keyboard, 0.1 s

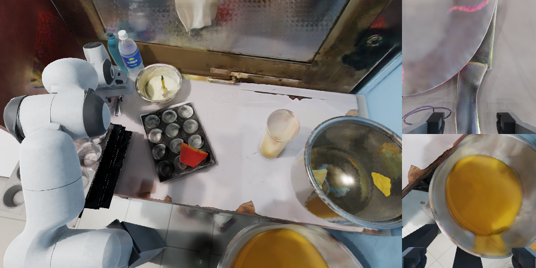R 205 650 -171, 1 100 -1, 63 -2 -78, 78. L -412 929 613, 2 97 -24, 99 1 11, 49. Camera 966, 0 91 42, 100 0 0

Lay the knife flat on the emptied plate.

L> f3
